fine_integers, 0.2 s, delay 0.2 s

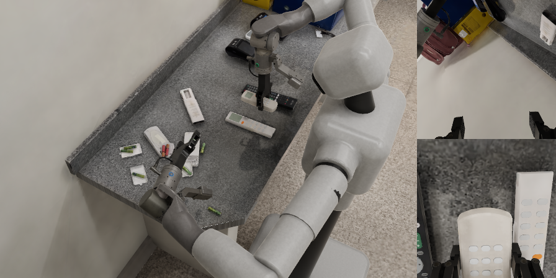R 307 -189 68, -14 9 -99, 1 100 9, 49. L 408 173 195, 19 -97 -15, 60 24 -77, 67. Camera -9 853 1169, 29 -56 -77, -89 -46 0
30668,-18876,6794,-73,-30018,-1416,4863,40843,17259,19527,4907,19779,-15802,6737

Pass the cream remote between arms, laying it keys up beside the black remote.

30283,-19886,4250,-163,-29743,-207,3264,40844,17260,19522,4902,19785,-15807,6800
